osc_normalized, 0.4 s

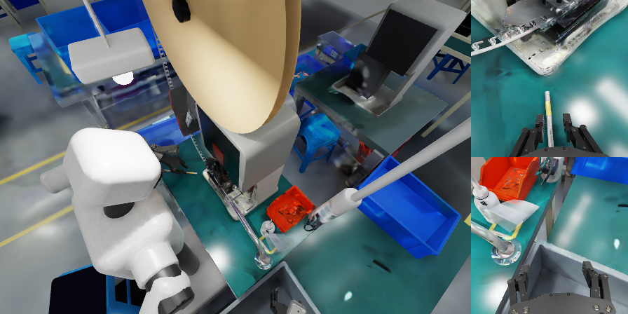R 257 -434 152, 75 31 -59, 39 -92 1, 72. L 241 275 43, 51 -55 -66, -70 -71 5, 26. Camera 109 -334 1049, 32 43 -84, 80 -60 0

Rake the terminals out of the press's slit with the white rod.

[0.000, 0.000, 0.000, 0.000, 0.000, 0.000, -1.00, -0.214, 0.215, -0.050, -0.213, -0.183, -0.004, 0.29]
